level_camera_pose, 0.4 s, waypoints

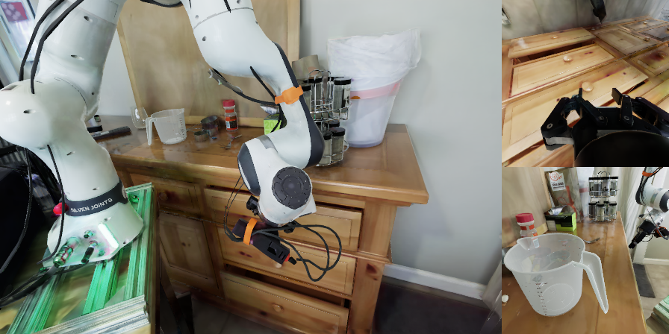R 2 475 575, -13 73 67, -81 -47 35, 70. Camera 350, -5 46 89, 100 10 0
R501619394487573567419453535070

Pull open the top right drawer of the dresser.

R503623395488572569419453535070
